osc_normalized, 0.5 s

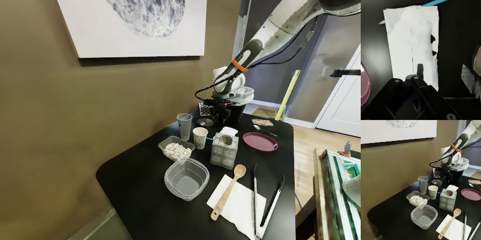R 591 -155 106, -10 -3 -99, 100 -2 -10, 53. Camera 283 536 499, 63 -63 -46, -72 -69 -3

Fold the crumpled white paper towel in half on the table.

[-0.149, 0.004, 0.327, -0.002, -0.065, 0.003, -1.00]
